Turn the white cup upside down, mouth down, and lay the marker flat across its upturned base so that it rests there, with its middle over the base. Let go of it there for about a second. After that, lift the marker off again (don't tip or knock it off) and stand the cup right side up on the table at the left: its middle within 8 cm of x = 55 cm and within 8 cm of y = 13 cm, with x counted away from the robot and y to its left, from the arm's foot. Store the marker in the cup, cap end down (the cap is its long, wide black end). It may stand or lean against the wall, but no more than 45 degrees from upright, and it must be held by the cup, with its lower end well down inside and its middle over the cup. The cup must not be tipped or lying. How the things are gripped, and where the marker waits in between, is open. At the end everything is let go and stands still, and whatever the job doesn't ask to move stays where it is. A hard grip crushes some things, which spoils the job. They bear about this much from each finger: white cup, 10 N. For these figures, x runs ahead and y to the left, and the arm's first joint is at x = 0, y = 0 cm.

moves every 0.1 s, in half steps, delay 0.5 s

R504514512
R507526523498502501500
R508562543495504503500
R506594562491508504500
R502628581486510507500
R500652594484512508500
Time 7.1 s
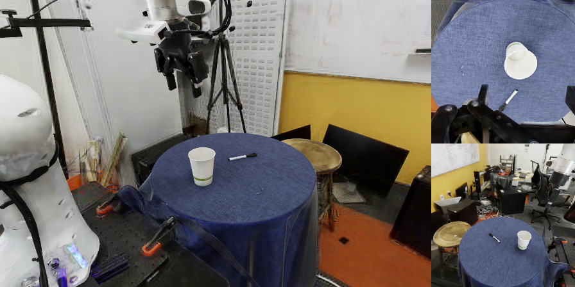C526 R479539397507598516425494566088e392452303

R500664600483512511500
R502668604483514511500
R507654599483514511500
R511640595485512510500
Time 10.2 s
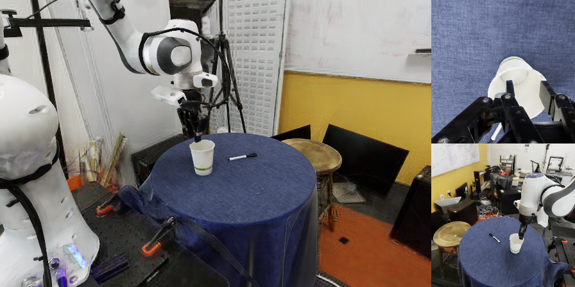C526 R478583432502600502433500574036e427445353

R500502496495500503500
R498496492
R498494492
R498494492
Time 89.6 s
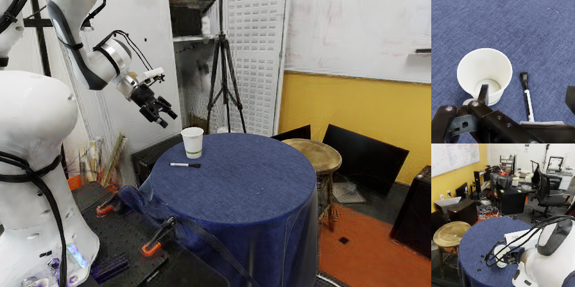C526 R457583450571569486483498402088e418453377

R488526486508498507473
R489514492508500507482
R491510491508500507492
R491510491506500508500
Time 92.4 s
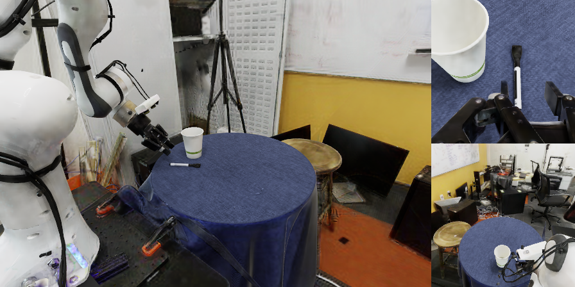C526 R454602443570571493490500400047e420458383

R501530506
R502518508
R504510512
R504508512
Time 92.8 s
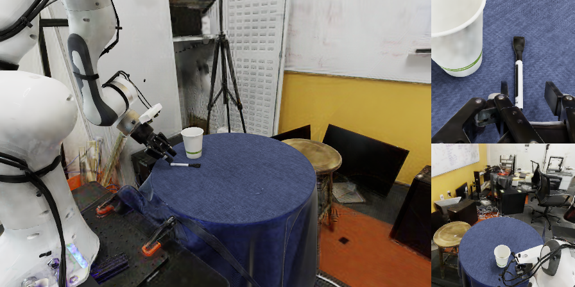C526 R456612442570571493492499400047e421461388

R504508512502500499460
R504508512502500499460
R503508510502500499460
R501508506502502499465
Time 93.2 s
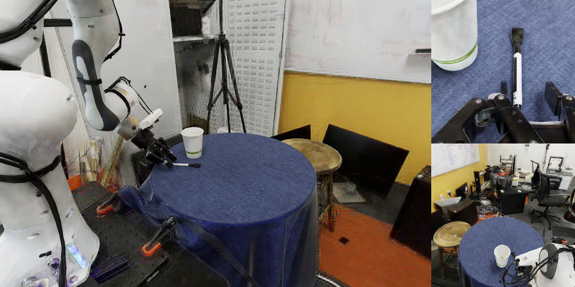C526 R455614441570571493491499400047e422464390

R500506504499500498475
R499502503499500498485
R498500501500500500491
R497500499500500500491
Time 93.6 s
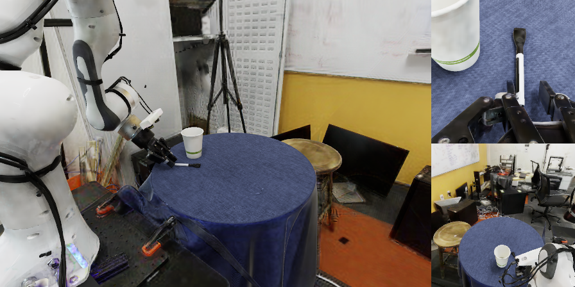C526 R456615442570571494491500400025e422464391

R499500498500500500491
hold
hold
hold
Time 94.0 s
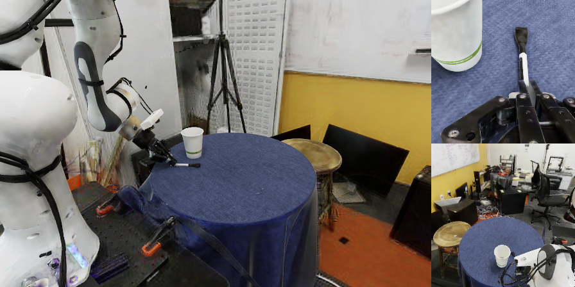C526 R456615443570571494491500400009e422464391

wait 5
R499494498
R499486498
R500460500
R500434500499500503491
R499392503501500506491
R500358500498500510491
R502328499499500516491
R506312495498498523491
R510316497501498533491
R510326502502496544491
R512354510502494555491
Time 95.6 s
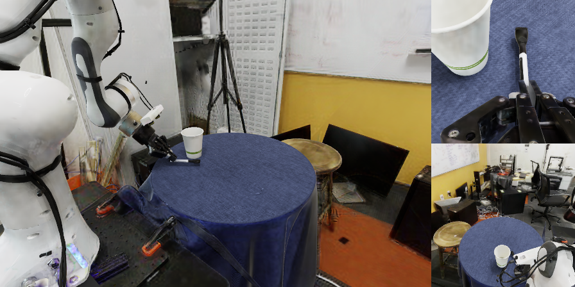C526 R456608446569572494490501400009e421460385

R511378517504494563491
R511410526506494566491
R512434539508494570491
R515456548508492570491
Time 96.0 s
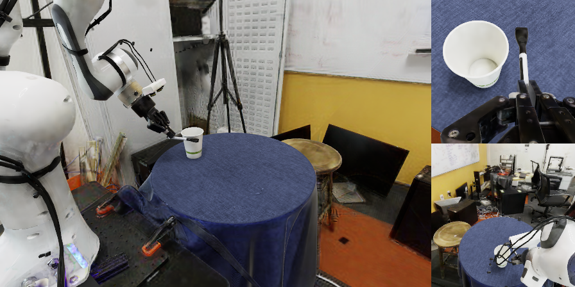C526 R456583450558581494488501401009e420449369

R516468555509492572491
R512480552508492565491
R509490549503492561491
R502494539501492547491
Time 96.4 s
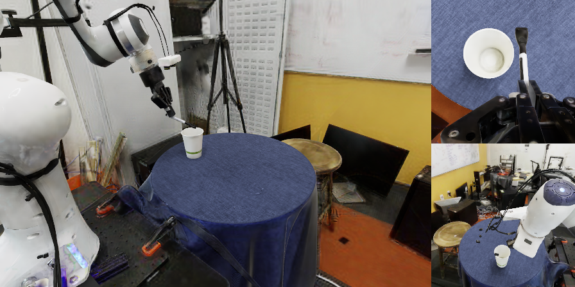C526 R457568454528596496488499401009e420445357

R498494532501492538491
R493492521501492524491
R493488512501492515491
R491486504501492511491
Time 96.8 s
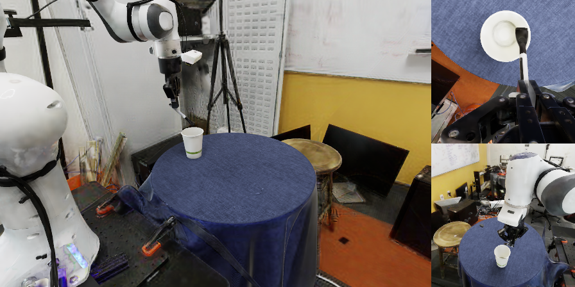C526 R460564460495600502487501401009e424446359

R489484501500492509491
R490484498500492509491
R490484498500492509491
R493486499499494507491
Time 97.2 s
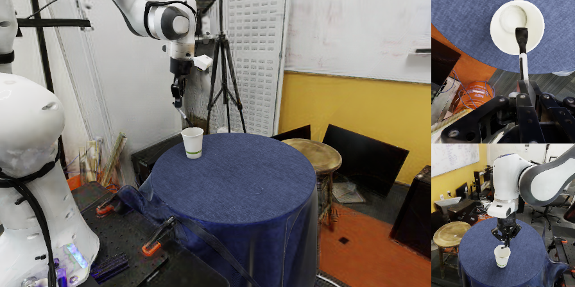C526 R461566464484599502488500401009e428448364

R497490499
R497496499
hold
hold
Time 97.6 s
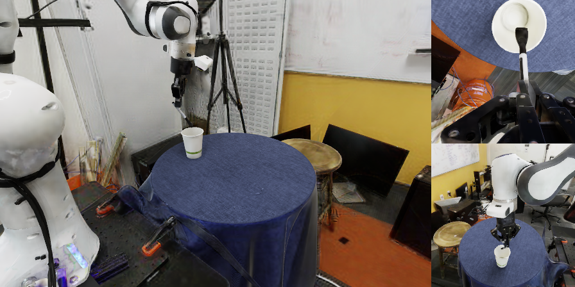C526 R460565464481598502490500401009e429448364

hold
hold
hold
hold
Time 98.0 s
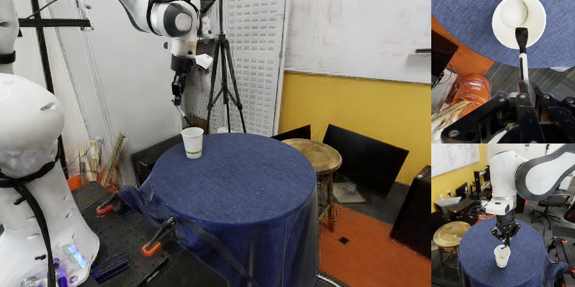C526 R460563464479598501491499400009e429448364

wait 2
R505508506501500502491
R509514513503500505491
R521532512503500519491
R534546510504500531491
R546564506504500540491
R554574505503500543491
R546586508503498532491
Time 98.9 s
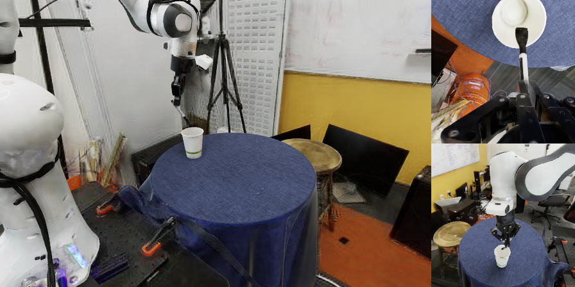C526 R460564464478598501491499400009e430449365

R535594512502498521491
R518588513501498511491
R509578513
R506558513
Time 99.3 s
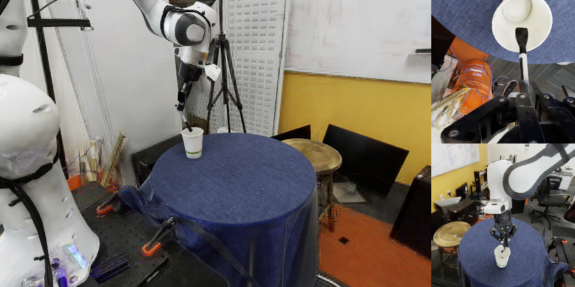C526 R465571464462592504490500400009e436453370

R508544512
R508528507
R506520504504500496491
R506512504504500496491
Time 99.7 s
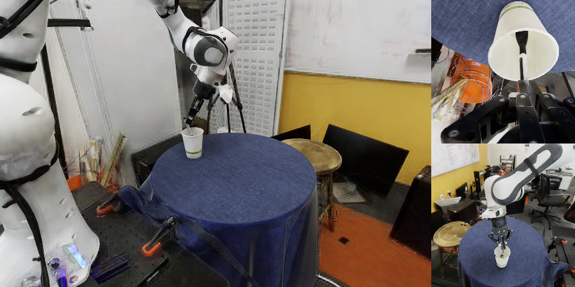C526 R469585463452588503491498400009e445460377

R506508504504500496491
R506506504504500496491
R506506504504500496491
R506506504504502494491
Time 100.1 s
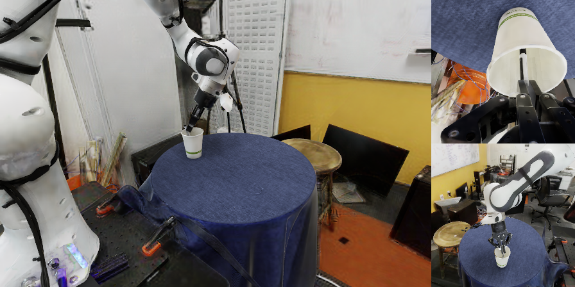C526 R469590463451587502491498400009e447463380

R506506504502502495491
R503506501
R499506498
R498504496
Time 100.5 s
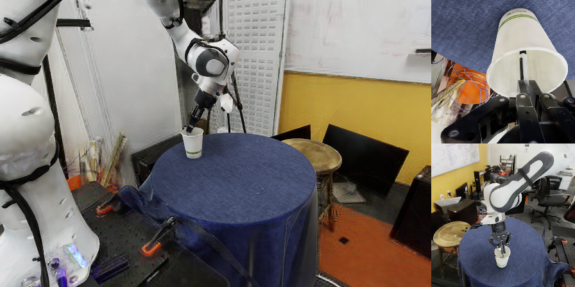C526 R469590463451587503492498400009e447463380

R498502496
hold
hold
hold
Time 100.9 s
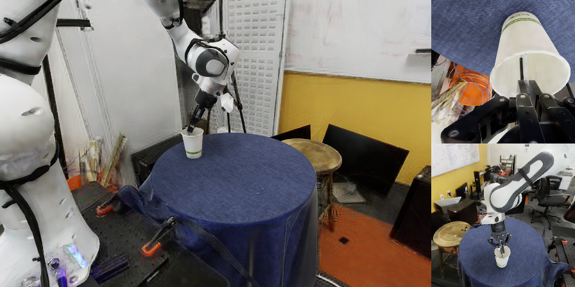C526 R470591464453588504491500400009e447463380

hold
hold
hold
R502498499500500500519
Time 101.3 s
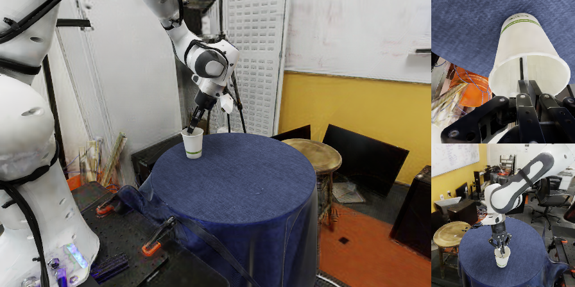C526 R469592464453588504491500400009e447463380

R502498499500500500519
R502498499500500500518
R502498499500500500510
hold
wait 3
